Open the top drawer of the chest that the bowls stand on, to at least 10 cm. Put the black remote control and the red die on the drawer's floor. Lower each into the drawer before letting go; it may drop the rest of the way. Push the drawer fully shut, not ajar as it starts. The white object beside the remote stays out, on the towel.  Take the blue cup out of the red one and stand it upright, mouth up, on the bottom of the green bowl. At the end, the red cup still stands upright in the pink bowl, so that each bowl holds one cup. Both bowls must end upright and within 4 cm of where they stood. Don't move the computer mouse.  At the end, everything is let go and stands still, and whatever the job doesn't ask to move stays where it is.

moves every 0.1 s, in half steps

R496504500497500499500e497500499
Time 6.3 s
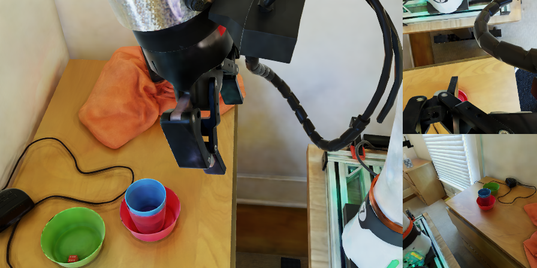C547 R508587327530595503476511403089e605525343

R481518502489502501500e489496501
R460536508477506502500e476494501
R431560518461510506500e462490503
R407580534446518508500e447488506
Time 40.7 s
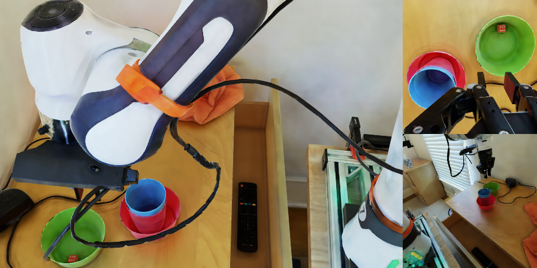C547 R452656357494600499400494505031e556527352

R454556474500498487500
R459558475500498487500
R464556475498498487500
R469550477499498489500
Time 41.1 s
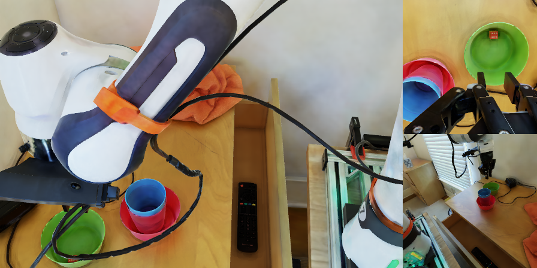C547 R446661354495600500400495505031e548530353

R473544482499498489500
R479540484500500491500
R482538486498500492500
R485536487498500492500
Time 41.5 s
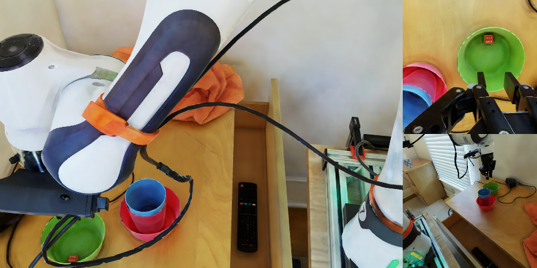C547 R443664353496600501400496505031e544532353

R486536489498498492500
R486536489498498492500
R488534490498498492500
R493530490498500492500
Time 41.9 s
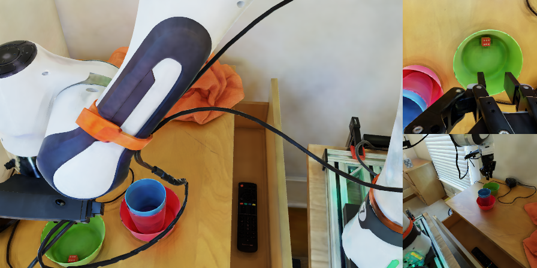C547 R441666352497600501400497504031e541533353

R497526493498500492500
R497524495498500492500
R499522494498500492500
R500522496498500492500
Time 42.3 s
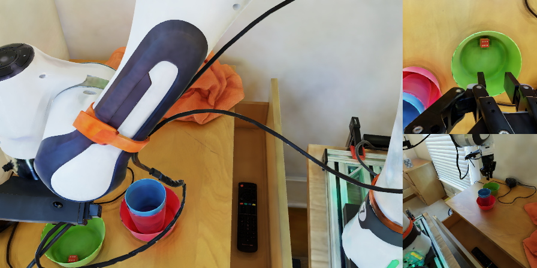C547 R441667352497600501400497505031e540534353

R502520495498500492500
R500514496
R501506497
hold
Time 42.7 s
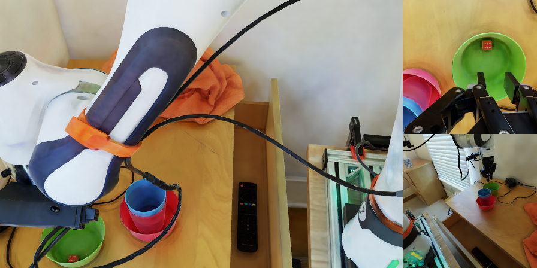C547 R441670351500600501400500505031e538536353

R501496497
R503496496
R503496496
R504498498
R504498498
R504498500
R504498500
R504498500
R504498500
R503520492487498502495
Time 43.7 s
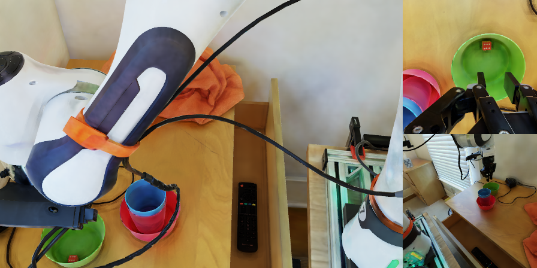C547 R440670351500600500400500505030e537536353

R498542483477498502500
R496566482472496502500
R489586486476496505500
R487594491485496505500
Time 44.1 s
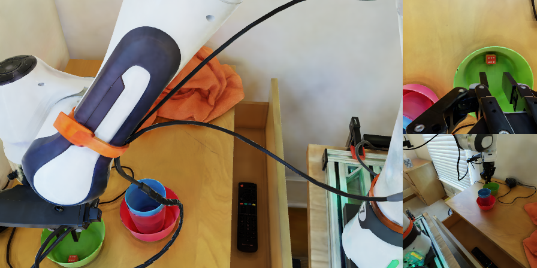C547 R441676348501599489400502505026e534538355

R484594490491496504500
R484578490495496504500
R482560491498496505500
R481548494498498505500
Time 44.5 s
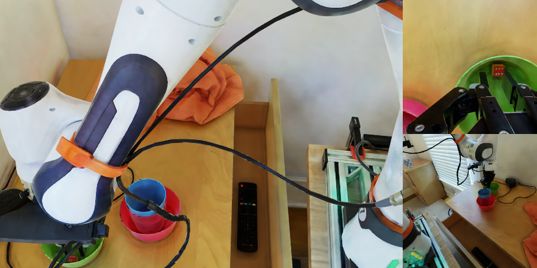C547 R442687347502599486400502504026e529543357

R482542495498498505500
R481532498498498505500
R481524498498498505500
R479516499500498504500
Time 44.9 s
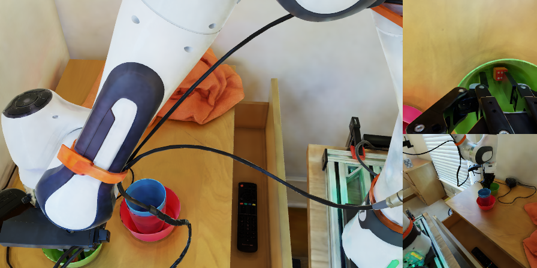C547 R442689346501599486400502504026e527544357

R481516498500496504500
R484516499
R484516499
R487516500500498504475
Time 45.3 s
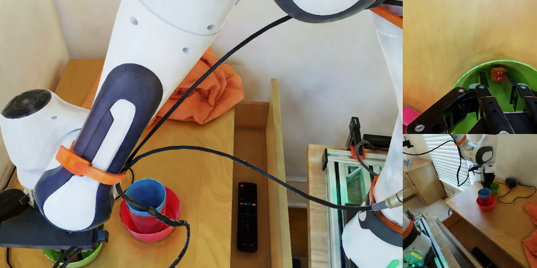C547 R441690346500599486400500503024e527545357

R491516500499498503475
R498514501500500500477
R509514500501500497488
R512514501501500497491
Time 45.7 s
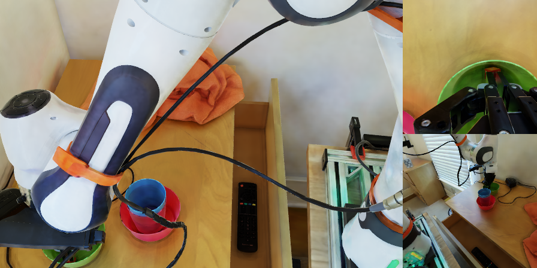C547 R438690346498599486400498503009e526545357

R512514501501500497492
R512514501501500497492
R512514501
R512514501
R512514501
R512514501
R516500506
R520486513
R518454514
R517426516500500496494
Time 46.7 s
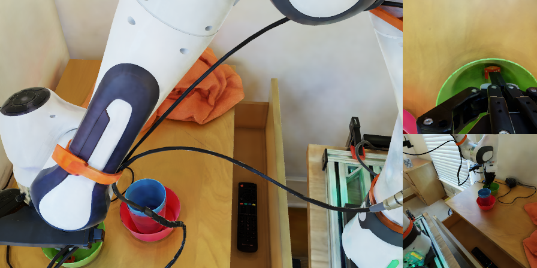C547 R438688347498599486400498503002e527545357

R527398524505490497500
R535376532510480497500
R551370540517470498500
R566376548522462500500
